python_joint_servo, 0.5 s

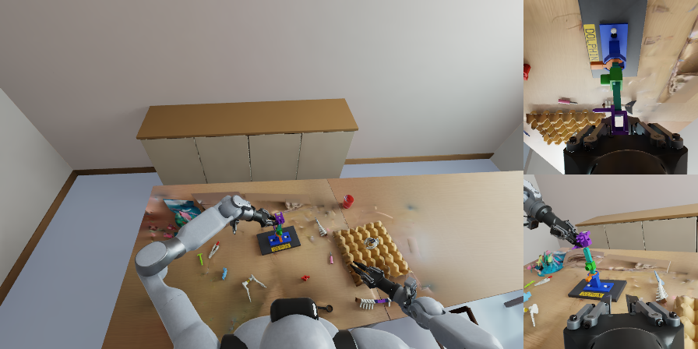R joints -18 -23 -63 116 83 28 -35, 346 -338 214, 74 59 -32, 57 -80 -17, 23. L joints -26 -51 67 -81 118 -26 -40, 576 -23 206, 15 -70 -70, 98 21 0, 22. Camera -54 53 1290, 66 -1 -75, -4 -100 -2
right.servo_j([-0.307, -0.396, -1.105, 2.022, 1.452, 0.488, -0.614])
right.gripper.move(0.023)
left.servo_j([-0.454, -0.888, 1.172, -1.410, 2.056, -0.446, -0.707])
left.gripper.move(0.022)

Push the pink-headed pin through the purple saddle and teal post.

left.servo_j([-0.433, -0.890, 1.176, -1.406, 2.065, -0.429, -0.697])
left.gripper.move(0.000)
